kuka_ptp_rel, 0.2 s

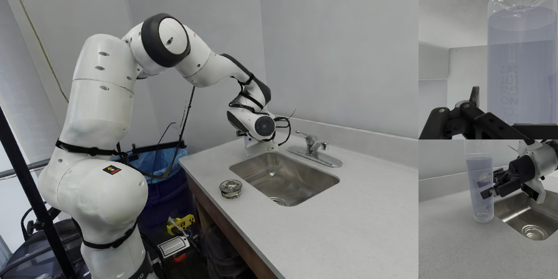R joints 31 28 -13 -111 118 132 -139, 664 353 103, 45 83 -34, -88 47 -1, 88. Camera 69 -427 430, 40 86 -32, 87 -47 -17

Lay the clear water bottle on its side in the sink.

PTP_REL {A1 -0.04, A2 -0.02, A3 0.02, A4 -0.05, A5 -0.09, A6 -0.09, A7 0.05}
GRIP(83.8)
